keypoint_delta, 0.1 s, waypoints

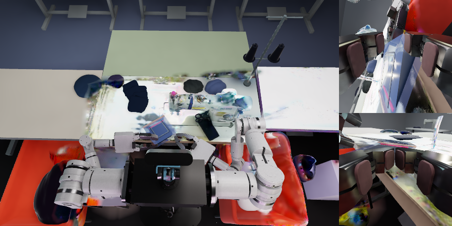R 35 1367 517, -79 14 59, 60 1 80, 17. L -98 1333 468, 99 13 9, -8 89 -46, 50. Camera 1393, -1 89 46, 100 1 0

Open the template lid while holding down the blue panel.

R499502501497496498503496505 L500499501500501500501501500
